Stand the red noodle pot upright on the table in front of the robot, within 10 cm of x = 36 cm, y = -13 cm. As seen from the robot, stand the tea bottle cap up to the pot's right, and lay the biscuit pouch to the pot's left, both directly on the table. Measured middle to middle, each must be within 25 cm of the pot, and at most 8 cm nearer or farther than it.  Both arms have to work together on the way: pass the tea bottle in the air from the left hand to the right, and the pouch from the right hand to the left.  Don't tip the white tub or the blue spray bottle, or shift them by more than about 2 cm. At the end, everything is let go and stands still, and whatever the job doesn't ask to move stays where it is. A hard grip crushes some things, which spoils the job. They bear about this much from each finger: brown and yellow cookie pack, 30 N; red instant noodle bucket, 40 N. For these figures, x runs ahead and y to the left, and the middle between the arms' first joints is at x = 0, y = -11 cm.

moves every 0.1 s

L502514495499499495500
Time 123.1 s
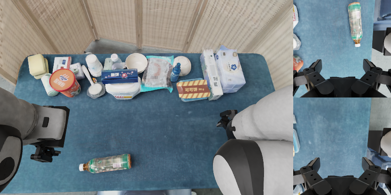C569 R561639266503600496505496400085e563552151 L436637266502600498502498400085e438551149

L503528489498497491500
L505541485497496486500
L507549482496496483500
L508552481496496482500
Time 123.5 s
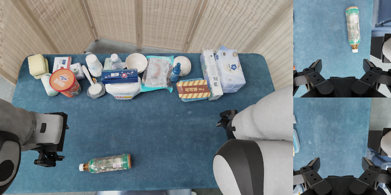C569 R561639266503600496505496400085e563552151 L436646262513599496506495400085e437551149

L509552483496496483500
L510551484496496483500
L510551484496496483500
L510550485496496483500
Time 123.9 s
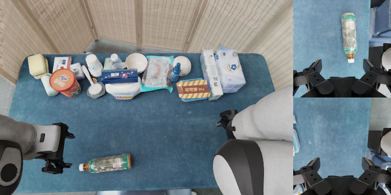C569 R561639266503600496505496400085e563552151 L438660256529595494510491401085e434550152

L509551485496496483500
L508551485495496483500
L507549485495496485500
L505538489496497489500
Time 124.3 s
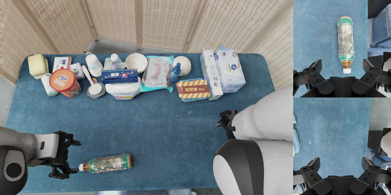C569 R561639266503600496505496400085e563552151 L440673251545589492512486402085e430547161

L504533491497497491500
L504528493497498492500
L504526494498498492500
L503524494498498493500
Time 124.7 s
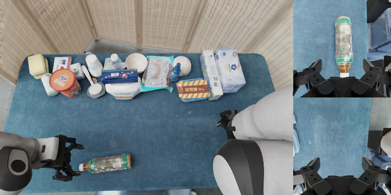C569 R561639266503600496505496400085e563552151 L442680249553585492513482403085e428545169

L502522494498499495500
L502520495499499496500
L502518496499499496500
L502516496499499496500
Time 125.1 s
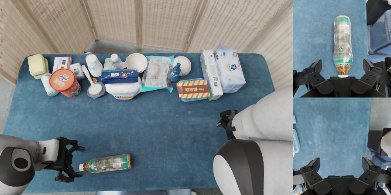C569 R561639266503600496505496400085e563552151 L442684248556582491514480403085e427544175

L501516496499499496500
L500515497499499497500
L500513498
L499510499
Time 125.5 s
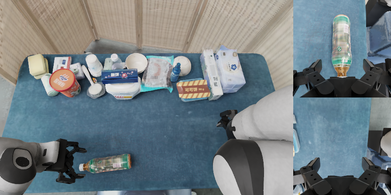C569 R561639266503600496505496400085e563552151 L443686247559580491514479403085e427544179

L499508500
L499506501
L499505502
L499505502
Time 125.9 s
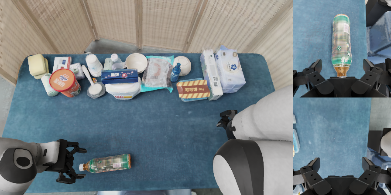C569 R561639266503600496505496400085e563552151 L443687247559580492514479403085e427544180

L499505501
L499504501
L499503501
hold
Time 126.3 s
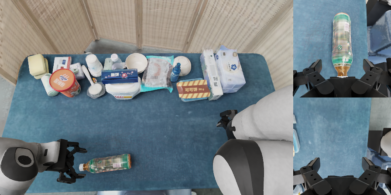C569 R561639266503600496505496400085e563552151 L442688247559580491514479403085e427544182

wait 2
L501498500
L501498499
L501498499
L501498499
L501498499
L501498499
L501498499
L501498499
L501498499
L501498499
L501498499
L501498499
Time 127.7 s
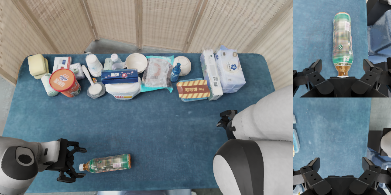C569 R561639266503600496505496400085e563552151 L442688247559580491514479403085e427544183

L501499499
L501499499
hold
hold
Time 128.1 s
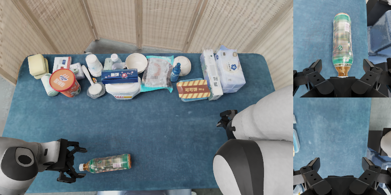C569 R561639266503600496505496400085e563552151 L443688247559580491514479403085e427544183

hold
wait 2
L508512498
L516525497
L516525497
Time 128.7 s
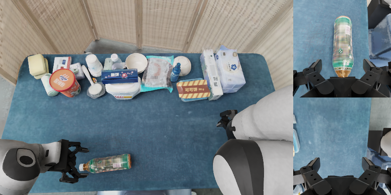C569 R561639266503600496505496400085e563552151 L446689247561579494516480403085e427544184

L517536494499502503500
L517542494498503504500
L515542495498503504500
L511540494497504505500
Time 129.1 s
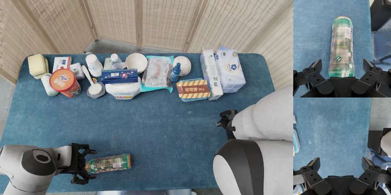C569 R561639266503600496505496400085e563552151 L453696245563578496517481403085e430544194

L506534497497505505500
L503528501498504505500
L500520505499503504500
L499516505499503504500
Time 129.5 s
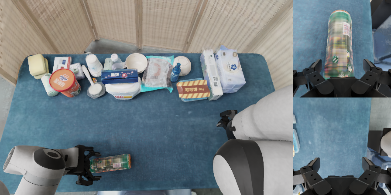C569 R561639266503600496505496400085e563552151 L455701244562579493516479404085e434546202

L498512505500503503500
L498511505500503503500
L498510504500503503460
L498511504500503503460
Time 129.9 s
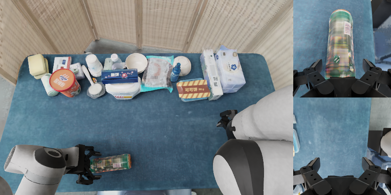C569 R561639266503600496505496400085e563552151 L455702245561579493515480403076e435546204

L498510503499502503460
L498509501499502502472
L498507499498501502485
L498507498498501502487
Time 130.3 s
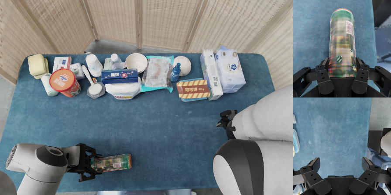C569 R561639266503600496505496400085e563551151 L455702246561579493515480403052e435546204

L498507498498501502488
L498507498498501502488
L498507498
L498507498
L498507498
L498507498
R488504504 L500493500498501502490
R477509507500500498500 L502478501497501502490
R466513511501501497500 L504463502497501502490
R468514510 L505463503
R465518511 L517459511498500499490
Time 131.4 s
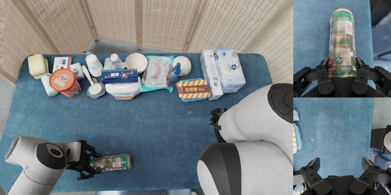C569 R554640268506600499506498400085e563551152 L454698247557581488513477404052e434545199

R465521511499501499500 L526458514497500497490
R462522513499502498500 L533458516494501497490
R469519511 L527465512494501497490
R467518511 L528470516493501498490
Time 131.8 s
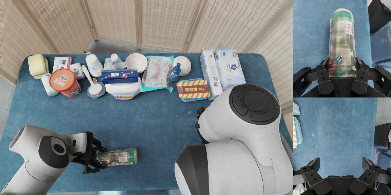C569 R545644270509600500506499400085e562549157 L462690252559580485512474404052e433544193

R465517513498502499500 L530474519491502498490
R461517515 L535476522489502499490
R466515513499502499500 L528481518490502499490
R464516514 L528484521489503500490
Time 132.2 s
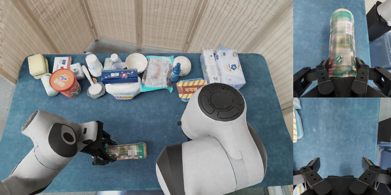C569 R537647273511599500505500400085e561547163 L472685259560578480509468406052e436544196

R463517514498502499500 L528485522488503500490
R460518515498502498500 L532483526487502500490
R466516513 L525485522489501500490
R465517514 L527484523489502500490
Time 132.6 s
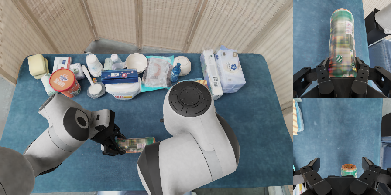C569 R527651275513599500504500400085e558545170 L481683265559575471506460409052e441546204

R464518515499501498500 L529482524489502500490
R463519516 L531480525488501500490
R469517514 L526481522490501500490
R472516513499501497500 L523482521491501500490
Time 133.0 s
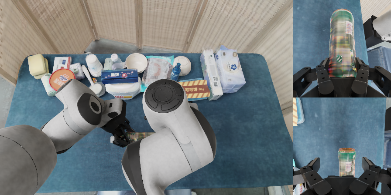C569 R517654277513599500504500400085e556544177 L490681272559572464504453412052e446549212

R477514512499501497500 L518482518491500500490
R479513512500501497500 L515482516491499500490
R481512511 L513481514492499500490
R483511510 L511482512493499500490
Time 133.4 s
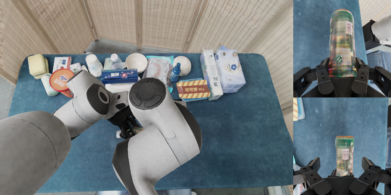C569 R512656279515599500503500400085e555544183 L495680276558570459502448414052e449551217

R486510509 L509482510494499500490
R488509508500501498500 L507482508494499500490
R489508508 L506482507494499500490
R489508507 L505481507495499500490
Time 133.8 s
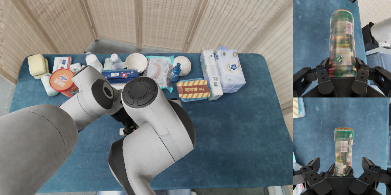C569 R509657280515599501503500400085e554544186 L498679279558569457501446416052e450553220

R489509507 L505481507495499500490
R491508506500500498500 L503482506495498500490
R493508505 L501482504495498500490
R494507505 L499483502496498500490
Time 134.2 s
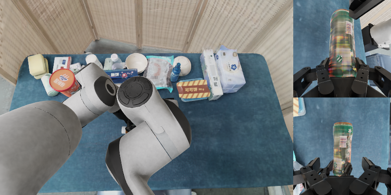C569 R508658281516599501503500400085e554544188 L500679280558568455501445416052e451554221

R496506505 L497483501496498500490
R496506505 L497483501497498500490
R497506504 L497482501497498500490
R496506503 L496484501497498500490
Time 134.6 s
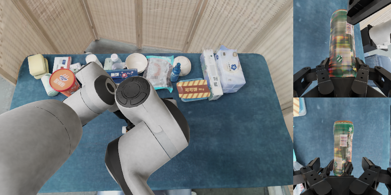C569 R507659281517599501503500400085e553544189 L500677280558567454501443418052e451554221

R497505502 L495486501
R498502502 L494490499
L494494498
L496498497
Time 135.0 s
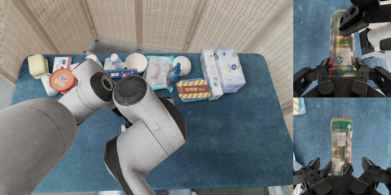C569 R506660282517599500503500400085e553544191 L500674281560566455502442418052e450553220

R502498500 L497501495
R502498499 L498503495
R503499499 L499503495
R503499499 L500502497
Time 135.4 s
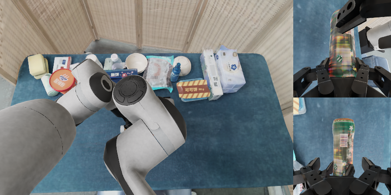C569 R506660282517599500503500400085e553544191 L499674280559566454502442419052e450553220

R503499499
R503499499
R502499499
R502499499
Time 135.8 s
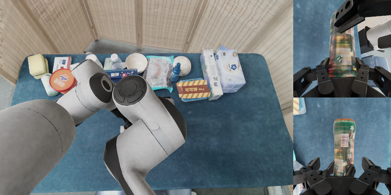C569 R506660282517599500503500400085e553544191 L499674280559566454502442419052e450553220

R502499499
R502499499
R502499499 L500502501
R502499499 L500502501
R502499499 L500502501
R502499498
R502499498
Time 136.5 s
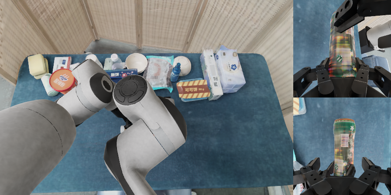C569 R506660282517599500503500400085e553544191 L499674280559567454502442418052e450553220

R502499498
R502499498
R501499498
R501499498
hold
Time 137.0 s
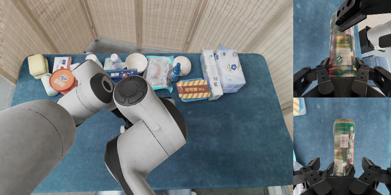C569 R507659282517598501503500400085e553544191 L499674280559567454502442418052e450553220

hold
hold
hold
hold
R500515498
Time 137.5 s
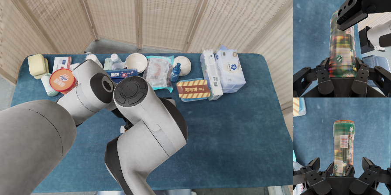C569 R507659282517598501503500400085e553544190 L499674280559567454502442418052e450553220

R502530495499502500500
R501530496
R501539498
R499546501
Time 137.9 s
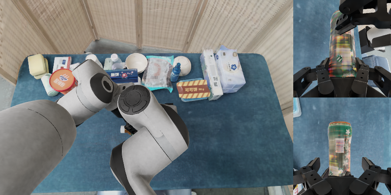C569 R509666279519598501502500400085e553544191 L499674280559567454502442418052e450553220

R497539504
R496539505
R496536506
R496532507
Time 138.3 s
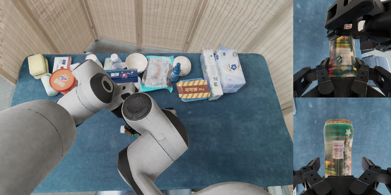C569 R511674279519598501502500400085e552545196 L499674280559567454502442418052e450553220

R495529506
R494522506
R493516506
R493512506
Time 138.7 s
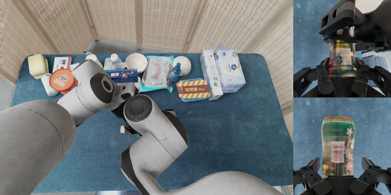C569 R511678279519598500502500400085e552545200 L499674280559567454502442418052e450553220

R493510506
R494510506500501502460
R494509505500501501460
R495508504499501501460
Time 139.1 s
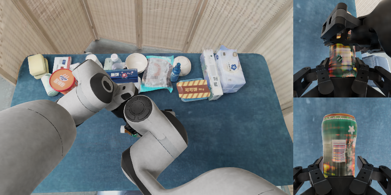C569 R510680279518598501501501400060e552545202 L499675280559567454502442418052e450553220

R496504504499501501474
R497502502499500500487
R498500501499500500489 L501497501
R498499500500500500490 L501497500
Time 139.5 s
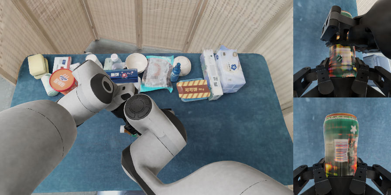C569 R510681280517598500501500400050e552546204 L499675280558568455503443418052e450553220

R499499500500500500490 L502496500
R499499500500500500491 L502496500
L502496499
L502496499
L502497499
L502497499
L502497499500500499533
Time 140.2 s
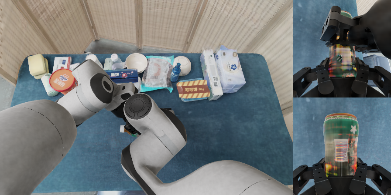C569 R510681280518598500500500400049e552546204 L499675281558567455503443418052e450553220

L502497499500500499533
L502498499500500499533
L501500500501500500522
R500497501 L498506501501499501510
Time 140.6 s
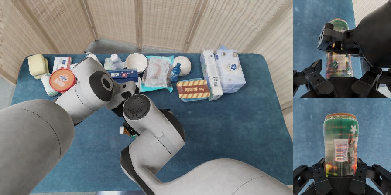C569 R509682279518598499501498400049e552546205 L500672280559566453500442418085e450552219

R501494504 L496510501
R502493504 L496511500
R502494503 L496511501
R503494502 L497511501
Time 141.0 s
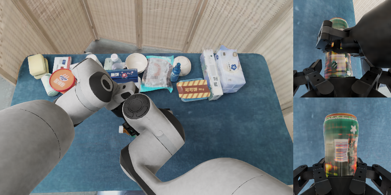C569 R508682280517599499501499400049e552546205 L500673280559566454501442418085e450552219

R504496500 L498509502
R504496499 L499506502
R504497499 L500503502
R504497498 L492491509
